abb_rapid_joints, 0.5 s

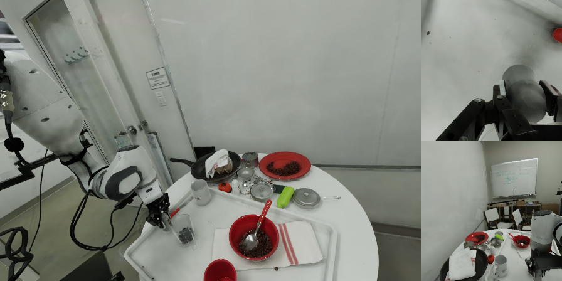R joints 20 22 0 -147 1 169 77, 414 145 84, 0 0 -100, 84 53 0, 38. Camera 295 -426 597, 57 72 -39, 69 -68 -24
MoveAbsJ [19.6,22.0,0.0,-146.9,1.1,168.5,76.6], vmax, fine, tool0;
g_MoveTo 38.5;

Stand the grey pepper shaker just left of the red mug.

MoveAbsJ [19.7,21.3,0.0,-147.2,1.3,167.9,77.0], vmax, fine, tool0;
g_MoveTo 0.2;
